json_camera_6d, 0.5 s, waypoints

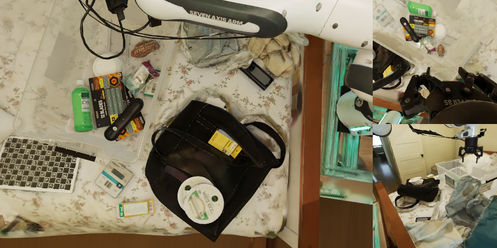R -103 -310 731, -11 13 99, -31 -95 9, 87. Camera 1038, 0 -13 -99
{"arm": {"position": [-0.103, -0.310, 0.731], "rotation": [-0.946, 0.292, -0.143, -0.306, -0.948, 0.089], "gripper": 0.087}}

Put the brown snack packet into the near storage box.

{"done": true}
